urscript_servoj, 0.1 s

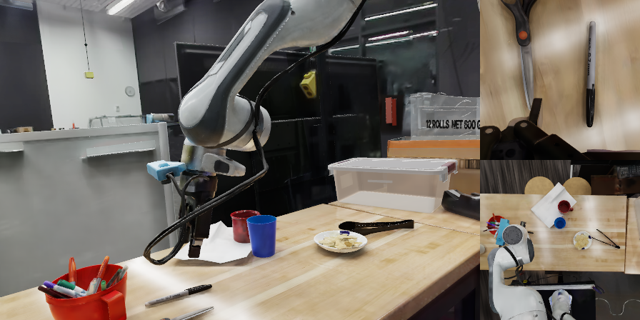R joints -1 12 22 -129 12 149 116, 530 229 104, 7 24 -97, 96 -29 0, 88. Camera -32 532 350, 77 -63 -11, -64 -77 -7
servoj([-0.0178, 0.2080, 0.3767, -2.2587, 0.2146, 2.6077, 2.0205])
rq_move(0)

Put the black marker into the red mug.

servoj([-0.0176, 0.2291, 0.3719, -2.2592, 0.2121, 2.6276, 2.0131])
rq_move(26)
